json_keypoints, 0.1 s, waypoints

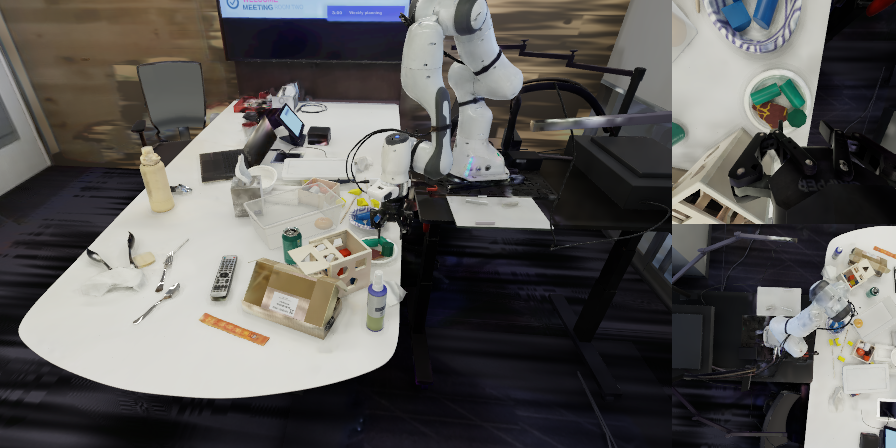R 296 298 84, -1 1 -100, -100 5 1, 66. Camera 416 1377 838, 5 -83 -55, -100 -5 0
{"arm": {"points": [296.6, 297.5, 204.4, 338.9, 296.1, 84.1, 252.8, 300.6, 84.7]}}

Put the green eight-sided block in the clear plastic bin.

{"arm": {"points": [304.2, 298.4, 166.4, 346.8, 295.8, 46.2, 261.0, 301.7, 46.5]}}
